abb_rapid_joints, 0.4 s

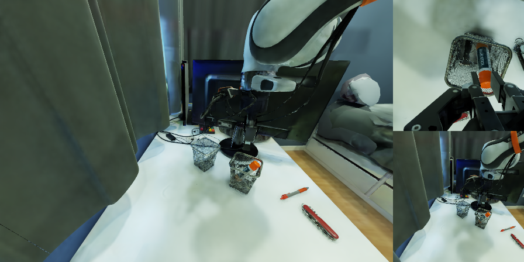R joints 36 49 -23 -75 24 112 143, 665 256 175, -13 3 -99, 71 -69 -12, 22. Camera 423 550 402, 80 -37 -47, -40 -92 3
MoveAbsJ [35.8,48.7,-23.1,-74.6,24.0,112.4,143.0], vmax, fine, tool0;
g_MoveTo 21.5;

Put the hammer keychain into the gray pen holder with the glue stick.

MoveAbsJ [36.3,47.2,-23.7,-75.2,23.2,111.2,143.5], vmax, fine, tool0;
g_MoveTo 21.9;
